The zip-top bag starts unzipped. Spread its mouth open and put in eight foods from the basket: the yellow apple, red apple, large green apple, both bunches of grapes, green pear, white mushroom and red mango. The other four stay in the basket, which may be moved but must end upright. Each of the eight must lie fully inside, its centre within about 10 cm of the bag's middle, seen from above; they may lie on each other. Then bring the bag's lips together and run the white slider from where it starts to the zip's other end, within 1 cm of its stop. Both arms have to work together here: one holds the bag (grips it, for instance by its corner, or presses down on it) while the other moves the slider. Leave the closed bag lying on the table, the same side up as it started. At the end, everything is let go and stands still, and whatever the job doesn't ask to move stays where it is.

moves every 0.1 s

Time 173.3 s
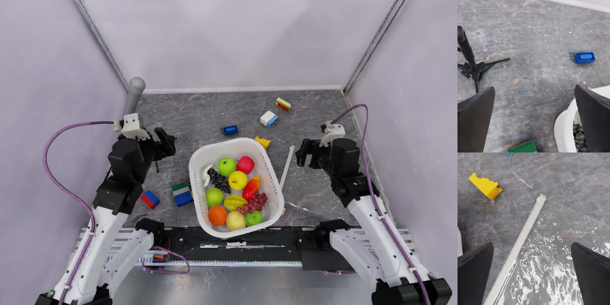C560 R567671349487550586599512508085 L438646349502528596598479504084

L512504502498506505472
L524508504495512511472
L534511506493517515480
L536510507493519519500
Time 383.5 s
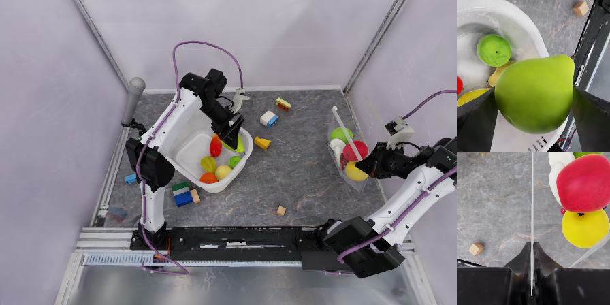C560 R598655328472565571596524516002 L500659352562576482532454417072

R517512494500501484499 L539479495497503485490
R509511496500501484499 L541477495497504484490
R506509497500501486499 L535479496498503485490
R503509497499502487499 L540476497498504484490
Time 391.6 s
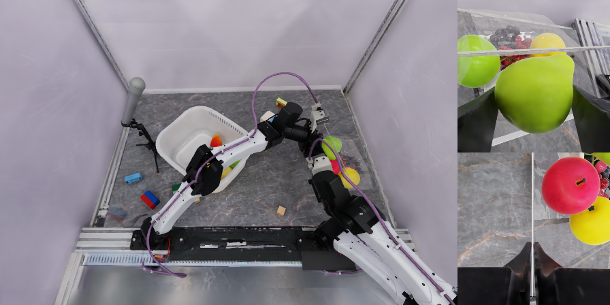C560 R578684322514565575591462515002 L582670349596524483491469405072

R498498502 L516516501
R499498502 L514513501
R499498502 L511510501
R499498502 L509509501
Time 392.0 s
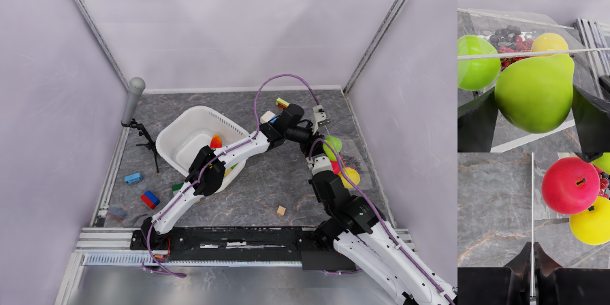C560 R578684322514565575591462515002 L584672349595524483491469405072

R498498502 L508508501
R498498502 L508508501
R498498502 L508508501
R499498501 L508508501
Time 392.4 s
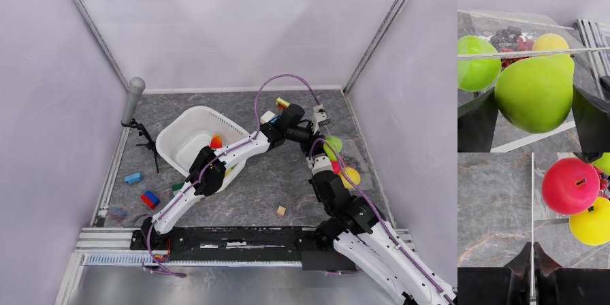C560 R579684322515564575591462515002 L584672349596524483490470405072

R498498501 L506507501
R498499500 L504506500
R497499500 L503504500
R497500500 L502503499
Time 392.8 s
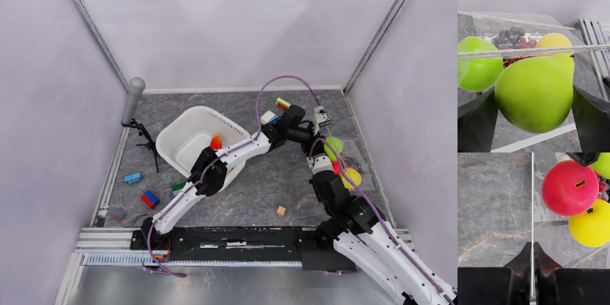C560 R579684322515564576591461514002 L586673350596523483490471405072

R497500500 L501503499
R497500500 L501502499
R497500500 L500502499
R497500500 L500502499
R497500500 L500502499
R497500500 L500502499
R498500500 L500501499
R498500500
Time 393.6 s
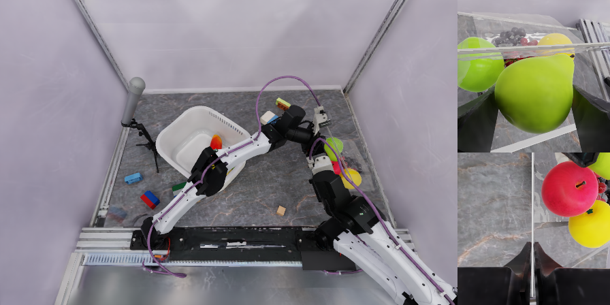C560 R579683323515563576591461514002 L586673350596523483490471405072

L500501499
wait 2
L500501499499500500514
L500501499499500500513
L500501499499500500512
